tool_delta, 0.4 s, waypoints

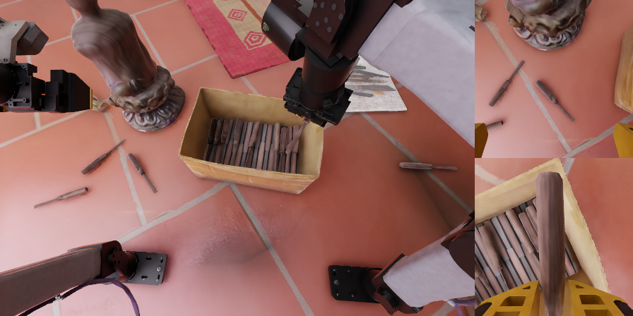R 135 325 248, 19 95 25, 83 -2 -56, 16. L -330 258 242, 4 89 45, 100 -2 -4, 93. Camera 559, -4 90 43, 100 4 0

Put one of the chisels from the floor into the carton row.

R489445515511505471485 L500500500
